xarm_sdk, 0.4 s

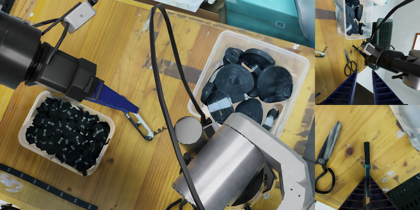R 236 -133 15, -2 -3 -100, 72 -69 0, 8. L 292 58 207, 4 -79 -61, -2 -61 79, 33. Camera 202 -152 857, 16 25 -96, 35 -92 -18
right.set_servo_cartesian([235.9, -132.8, 15.0, 179.9, 1.9, 46.3])
right.set_gripper_position(64)
left.set_servo_cartesian([291.8, 58.0, 206.7, 127.8, -2.3, 0.9])
left.set_gripper_position(272)

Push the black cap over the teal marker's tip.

right.set_servo_cartesian([235.2, -132.9, 14.4, 180.1, 2.3, 46.3])
right.set_gripper_position(234)
left.set_servo_cartesian([291.7, 58.0, 206.7, 127.7, -2.3, 0.9])
left.set_gripper_position(282)
